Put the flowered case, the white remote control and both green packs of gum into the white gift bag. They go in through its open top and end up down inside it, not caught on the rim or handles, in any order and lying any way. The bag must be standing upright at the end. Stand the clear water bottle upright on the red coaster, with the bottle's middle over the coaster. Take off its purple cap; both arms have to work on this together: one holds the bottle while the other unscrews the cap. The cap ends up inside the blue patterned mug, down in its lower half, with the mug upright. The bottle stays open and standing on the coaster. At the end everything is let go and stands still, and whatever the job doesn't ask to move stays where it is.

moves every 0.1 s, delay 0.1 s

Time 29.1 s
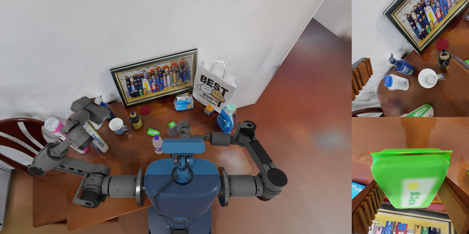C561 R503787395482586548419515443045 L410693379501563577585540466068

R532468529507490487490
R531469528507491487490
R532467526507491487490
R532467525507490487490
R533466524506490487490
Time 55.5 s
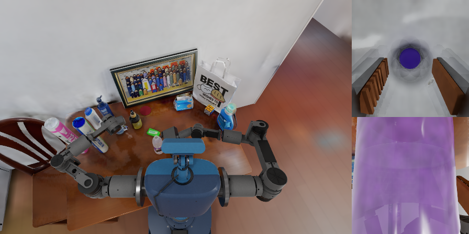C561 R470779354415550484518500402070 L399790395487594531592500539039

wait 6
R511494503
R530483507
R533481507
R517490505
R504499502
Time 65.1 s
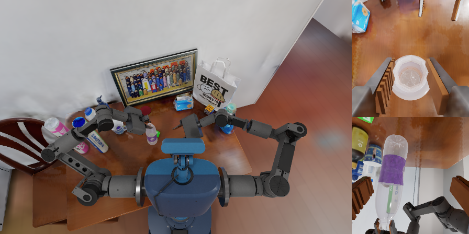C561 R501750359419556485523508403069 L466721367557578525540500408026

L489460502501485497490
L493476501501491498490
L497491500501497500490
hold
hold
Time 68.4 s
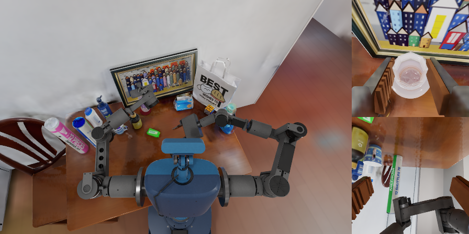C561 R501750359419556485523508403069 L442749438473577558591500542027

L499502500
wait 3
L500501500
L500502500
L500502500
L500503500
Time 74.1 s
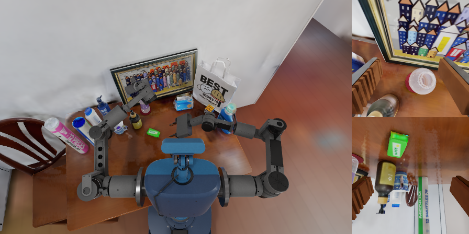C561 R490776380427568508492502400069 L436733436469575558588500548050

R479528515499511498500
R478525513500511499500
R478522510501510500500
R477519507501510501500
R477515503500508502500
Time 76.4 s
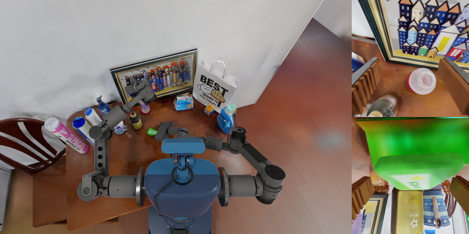C561 R461802389429564528464500407069 L436733436469575558588500548050

hold
hold
hold
hold
R500500500500500499460 L500500500500500500518
R500500500500500500460 L500500500500500500518
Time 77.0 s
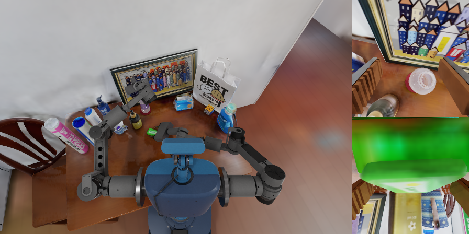C561 R460803389429564527464499407045 L436733436469575558588500548064

R500500500500500500460
R501500501500500500460
R500499500500500500460
hold
hold
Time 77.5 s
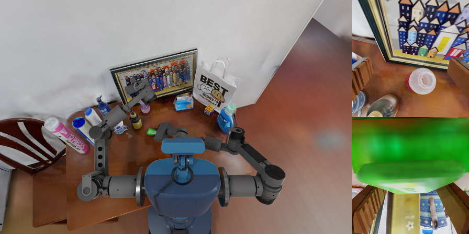C561 R460802388428564527464499407045 L436733436469575558588500548068

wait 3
R502499503501500499490
R511495512504499496490
R522489522508497491490
R534482532512495487490
R545473541515494484490
R554464547517494481490
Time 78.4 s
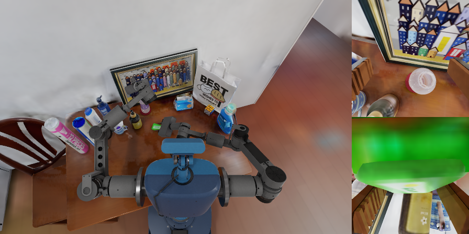C561 R474795401439572534473522406045 L436733436469575558588500548068

R562452548518493478490
R570441546518493475490
R578431541518494473490
R582419534518494473490
R585412525516495473490
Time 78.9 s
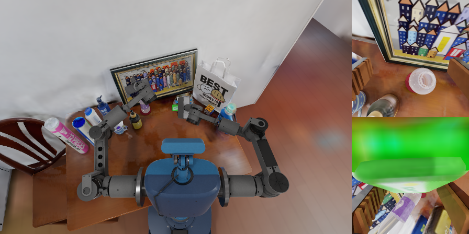C561 R513762424470579554507558419045 L436733436469575558588500548068

R586408513514496473490
R584408500512498473490
R580410489511499474490
R576415479508499476490
R569424472506500479490
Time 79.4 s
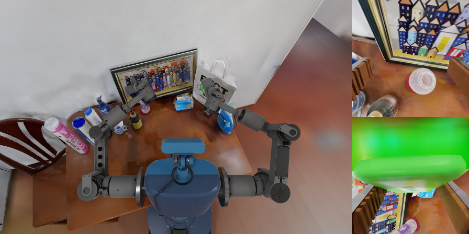C561 R560711421508571570547559434045 L436733436469575558588500548068

R559436468505500482490
R550446467503500485490
R540459471502501488490
R529470477502501492490
R516485487501501496490
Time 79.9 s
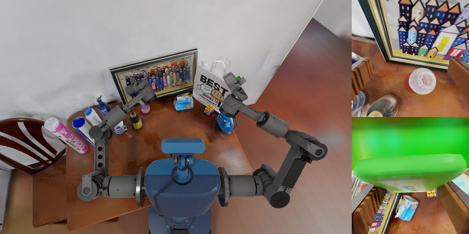C561 R581689407523564573559550437045 L436733436469575558588500548068

R506495496
R501499499
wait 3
R502506520499497501490
R510523563498494504490
R525541590497494504490
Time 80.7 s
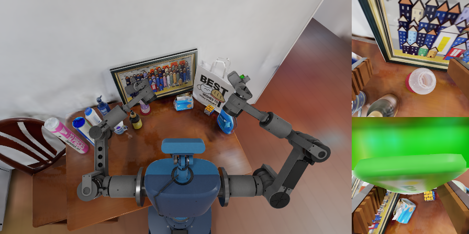C561 R584692418519565573562550439045 L436733436469575558588500548068

R529539570498496501490
R515519530
R503505505
hold
hold
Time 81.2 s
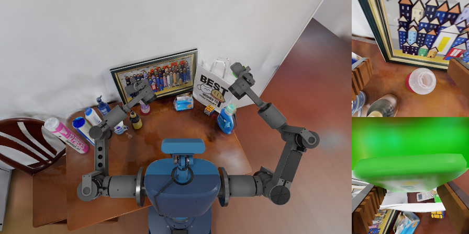C561 R592702436516567572563550440045 L436733436469575558588500548068

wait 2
R497507504498498496490
R492524512494494488490
R488537516490491484490
R488533511491492487490
R493515504496497495490
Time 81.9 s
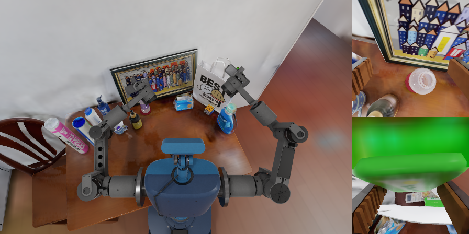C561 R588714441522571567577529444045 L436733436469575558588500548068

R498503501
hold
hold
hold
R500500500500500500514
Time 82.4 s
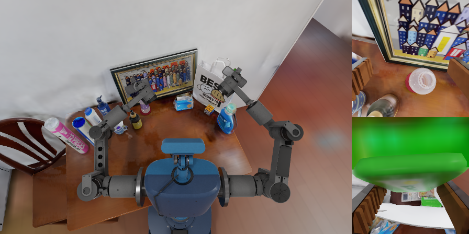C561 R588714442522571567577529443045 L436733436469575558588500548068

R500500500500500500507
hold
hold
hold
hold
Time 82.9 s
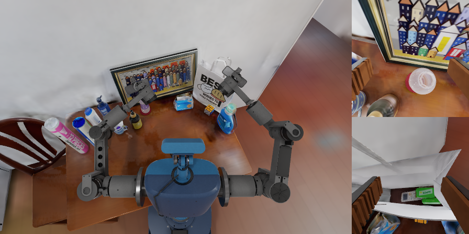C561 R588714441522571567577529443052 L436733436469575558588500548068

hold
hold
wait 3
R505483486499499500500
R513455457497498500500
R516450451497499500500
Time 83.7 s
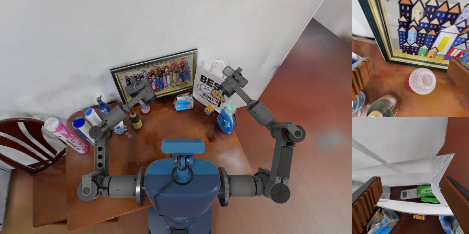C561 R590706433521573565578527444052 L436733436469575558588500548068

R509474476
R502494495
hold
hold
hold
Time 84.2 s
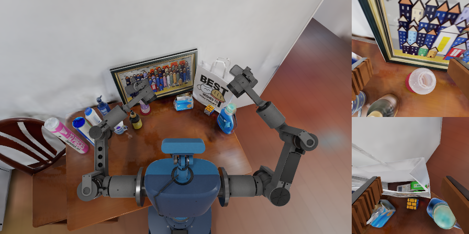C561 R592699427521573564578527444052 L436733436469575558588500548068

hold
hold
hold
hold
hold
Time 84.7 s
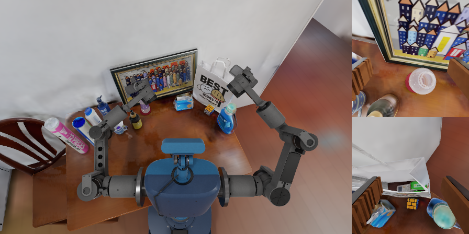C561 R592699427521574564578527444052 L436733436469575558588500548068

hold
hold
hold
hold
hold
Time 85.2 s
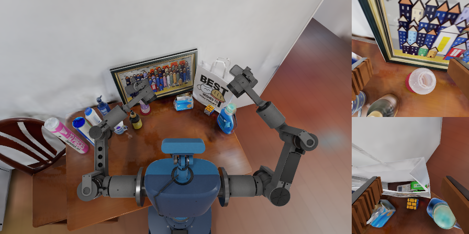C561 R592699427521574564578527444052 L436733436469575558588500548068

done
